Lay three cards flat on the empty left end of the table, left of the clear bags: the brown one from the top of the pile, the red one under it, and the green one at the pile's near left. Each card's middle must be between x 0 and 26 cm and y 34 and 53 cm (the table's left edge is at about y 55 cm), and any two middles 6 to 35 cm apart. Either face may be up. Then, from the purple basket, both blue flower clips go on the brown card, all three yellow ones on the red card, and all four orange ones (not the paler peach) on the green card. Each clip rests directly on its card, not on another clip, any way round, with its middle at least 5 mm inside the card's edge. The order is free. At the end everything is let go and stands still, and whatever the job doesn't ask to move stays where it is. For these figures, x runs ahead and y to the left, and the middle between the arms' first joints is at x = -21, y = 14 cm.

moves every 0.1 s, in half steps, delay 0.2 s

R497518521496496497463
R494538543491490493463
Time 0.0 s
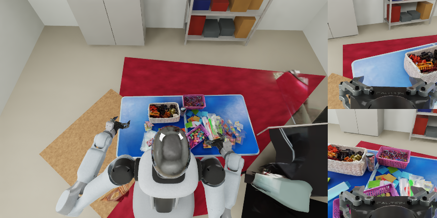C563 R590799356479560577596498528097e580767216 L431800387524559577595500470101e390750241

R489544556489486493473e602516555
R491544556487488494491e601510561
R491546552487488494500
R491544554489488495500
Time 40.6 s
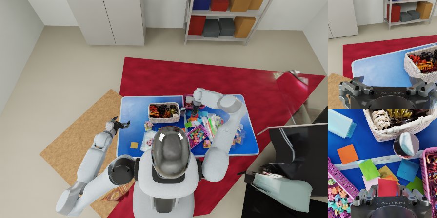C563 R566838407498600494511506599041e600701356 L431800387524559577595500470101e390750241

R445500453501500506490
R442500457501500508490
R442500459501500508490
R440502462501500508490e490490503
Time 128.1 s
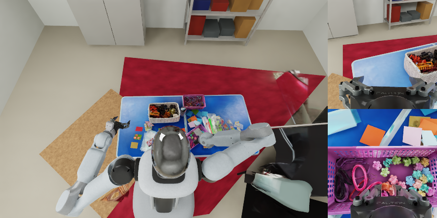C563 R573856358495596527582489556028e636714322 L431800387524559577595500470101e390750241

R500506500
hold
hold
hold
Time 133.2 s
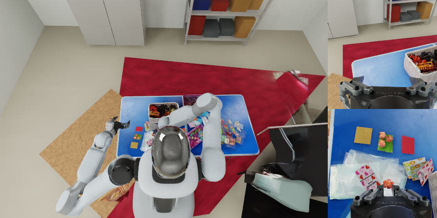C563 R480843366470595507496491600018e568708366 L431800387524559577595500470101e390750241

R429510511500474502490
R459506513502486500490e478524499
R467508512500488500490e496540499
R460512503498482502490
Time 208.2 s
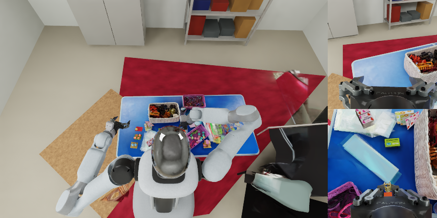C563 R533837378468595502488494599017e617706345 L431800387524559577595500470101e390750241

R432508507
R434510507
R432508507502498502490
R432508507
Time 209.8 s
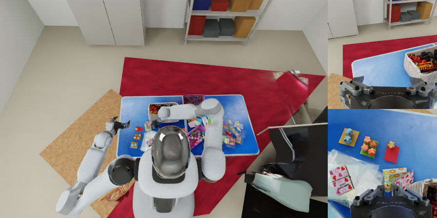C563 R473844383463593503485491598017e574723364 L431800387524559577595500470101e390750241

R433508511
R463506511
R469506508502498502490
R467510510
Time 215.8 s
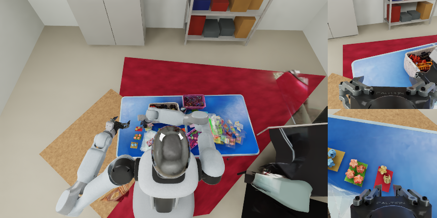C563 R458846386461592503489492599026e568745358 L431800387524559577595500470101e390750241

R578456494497512490500
R574470492495514493500
R567476489493514495500
R569484489493514493500e532438500
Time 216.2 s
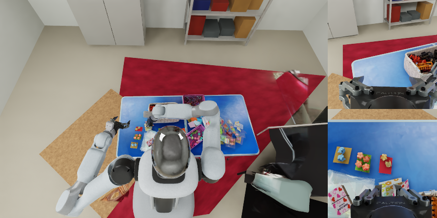C563 R473836384466594504501496600026e577725363 L431800387524559577595500470101e390750241

R569488491495514493500e532444498
R570492493495512495500
R571498489496512497500
R571502489495514495500
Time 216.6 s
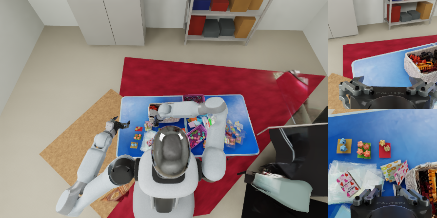C563 R488833382470595503513501599026e586714362 L431800387524559577595500470101e390750241

R571506485493514495500e533466490
R571506489493514495500e531466488
R573506490493514495500
R569506491493514495500
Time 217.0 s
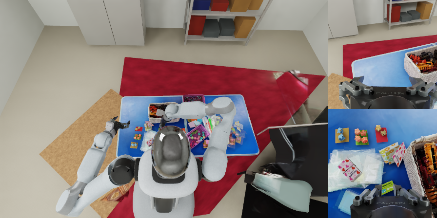C563 R503834380474596502523505597026e595710359 L431800387524559577595500470101e390750241

R571508491493514495500
R571506489495514495500e526466484
R571506489493516495500e520460487
R571504491495514495500
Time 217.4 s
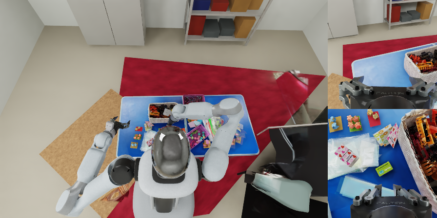C563 R515835379476597500532508594026e602707356 L431800387524559577595500470101e390750241

R574506492495514495500
R571506487493514495500e524472483
R569506489493516495500e516466486
R572504492493514495500
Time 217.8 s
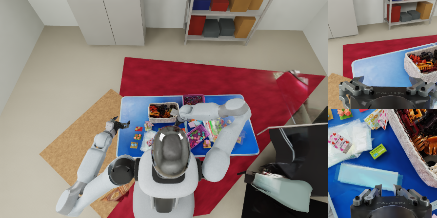C563 R529836377480598498542510590026e608701352 L431800387524559577595500470101e390750241

R573504490493514495500
R573504490495516495500
R571504489493516495500e514470484
R569502489493514495500e505464489
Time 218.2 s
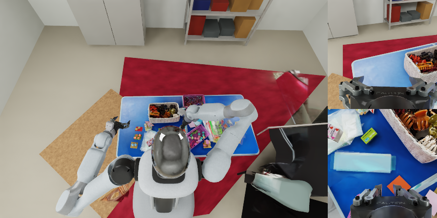C563 R544836376483598496552512585026e612696348 L431800387524559577595500470101e390750241

R572500496495514495500
R574502494496516497500
R576504492493516495500e510476485
R574502492493516495500e499470492
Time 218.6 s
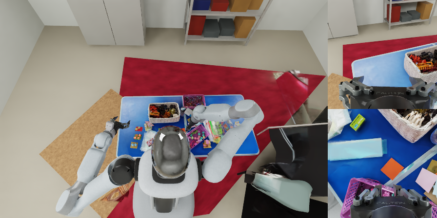C563 R558836373485599494561514578026e615692344 L431800387524559577595500470101e390750241

R574500498495514493500
R574500494495516495500
R574500492495516495500
R576502492493516495500e497478494
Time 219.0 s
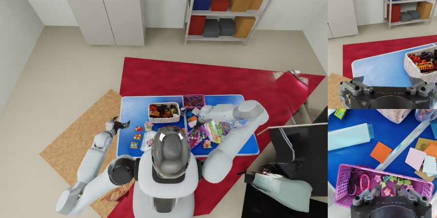C563 R574836371488599490570516570026e618687341 L431800387524559577595500470101e390750241

R574502494493516495500e488474502
R576506498495516493500
R572512494495518493500
R553530489495512495500e486506516
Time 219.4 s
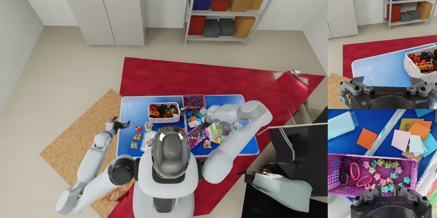C563 R588837370490599487578516561026e618686340 L431800387524559577595500470101e390750241

R531542490498506498500e472510530
R522540487
R517524492
R507520495e475506524
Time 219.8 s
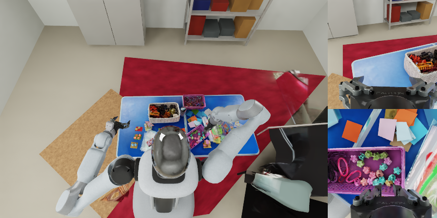C563 R593843368490599486581516557026e616687342 L431800387524559577595500470101e390750241

R502522498e469506528
R505524493
R505522493
R503516496
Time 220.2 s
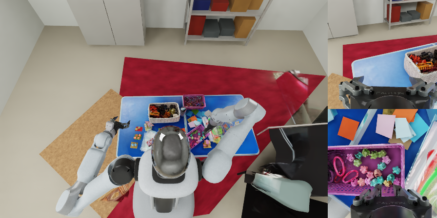C563 R593847368490599486581516557026e613688346 L431800387524559577595500470101e390750241

R500514498e480504517
R498514500e476504519
R506514497
R505514495
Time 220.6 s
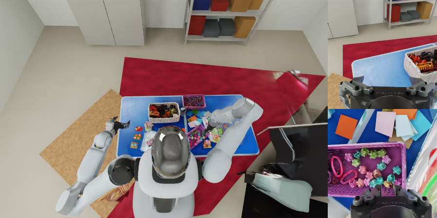C563 R593849367490599486580516557026e611690347 L431800387524559577595500470101e390750241

R504510497
R502504500
Re491500507
hold
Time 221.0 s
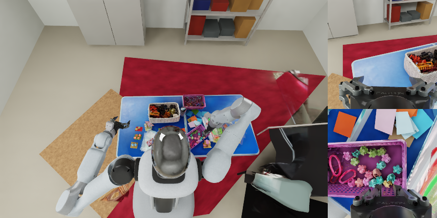C563 R593851367490598486581516557026e610691349 L431800387524559577595500470101e390750241

hold
hold
hold
hold
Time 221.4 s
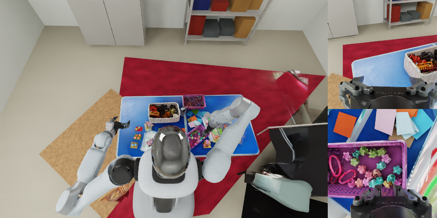C563 R593851367491599486581516557026e609691349 L431800387524559577595500470101e390750241

hold
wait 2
R500506498
R500510498
R497512496
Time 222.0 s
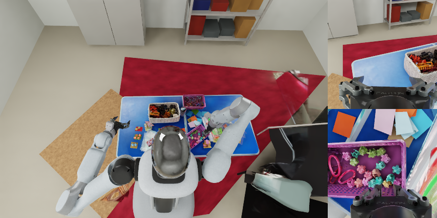C563 R593851367491599486581516557026e609691349 L431800387524559577595500470101e390750241

R498508498
R496508499
R496510501
R496512499
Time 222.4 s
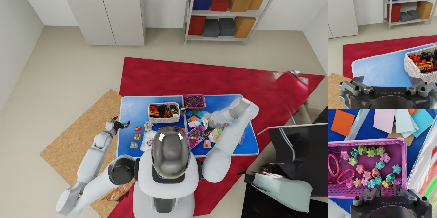C563 R594853366491599486581516557026e608693350 L431800387524559577595500470101e390750241

R496508501
R496508499
R496508501
R496510499
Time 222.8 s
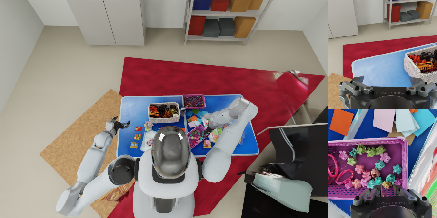C563 R593855366491599486581516557026e608694350 L431800387524559577595500470101e390750241

R496510501
R496512499
R496510501
R496508501
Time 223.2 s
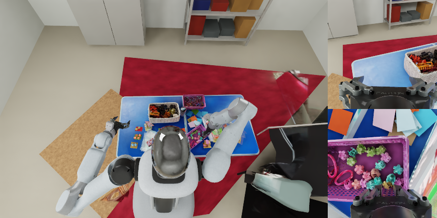C563 R593857365491599486581516557026e608696351 L431800387524559577595500470101e390750241

R496506501
R498504500
hold
R500500500
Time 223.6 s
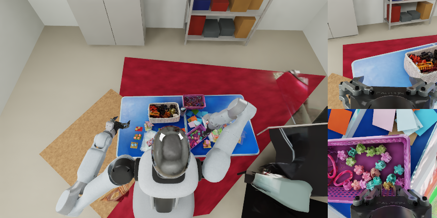C563 R593858365491599486581516557026e608697351 L431800387524559577595500470101e390750241

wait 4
R500500500500500500483
R500500500500500500483
R500500500500500500488
R500500500500500500488
R500500500500500500488
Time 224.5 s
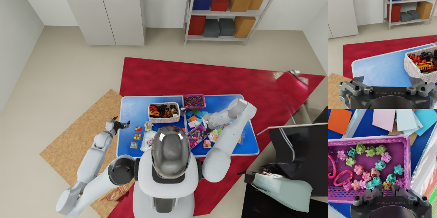C563 R593858365491599486581516557022e608697351 L431800387524559577595500470101e390750241

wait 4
R500494500
R500488500
R500480500
R500474498
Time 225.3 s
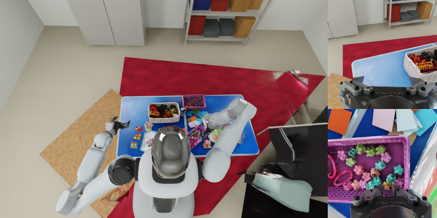C563 R593857366491599486581516557022e608695351 L431800387524559577595500470101e390750241

R499466496
R499462496
R492434497
R484406498
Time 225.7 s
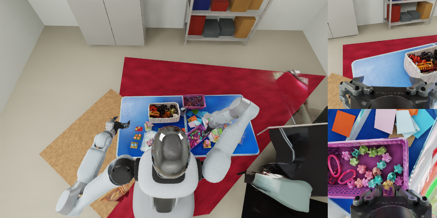C563 R593849366491599486581516557022e609687348 L431800387524559577595500470101e390750241

R456426504500504502490
R436460504501510504490
R453484498
R454492502500504502490
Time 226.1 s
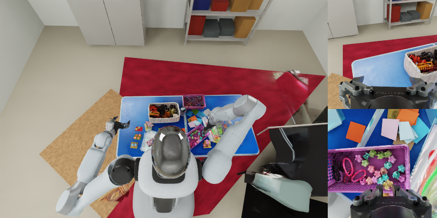C563 R586837367490599486583516553022e608679345 L431800387524559577595500470101e390750241

R440498504500508502490e464494521
R422498504501506504490e455496526
R428502502500506502490
R425502500498508502490
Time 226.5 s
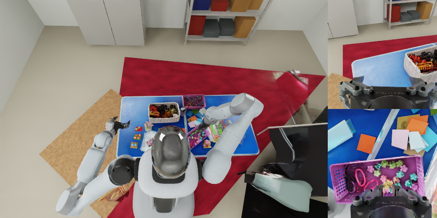C563 R575836369487598488585517549022e604678348 L431800387524559577595500470101e390750241

R423500500498508502490
R426500502500506502490
R426502502501506504490
R426504502501508504490
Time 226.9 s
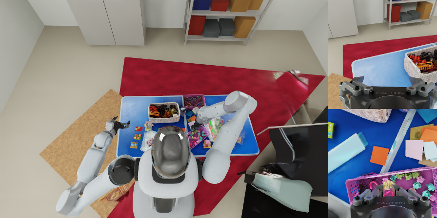C563 R560836370486598489588518544022e598679352 L431800387524559577595500470101e390750241

R426504502498508502490e462508521
R425504500498508502490e462510519
R426504506501508504490
R428504506501508504490
